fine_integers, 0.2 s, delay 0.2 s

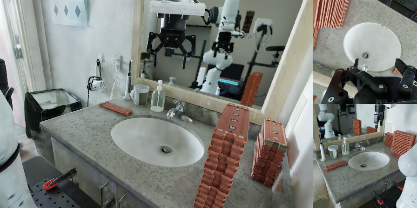R 447 -132 309, 1 -4 -100, -41 91 -4, 88. Camera -44 -374 401, 81 45 -38, 52 -85 11
44745,-13247,30924,-6586,30705,-706,8760

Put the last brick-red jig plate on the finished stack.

48930,359,29250,-13012,28563,-13,8760
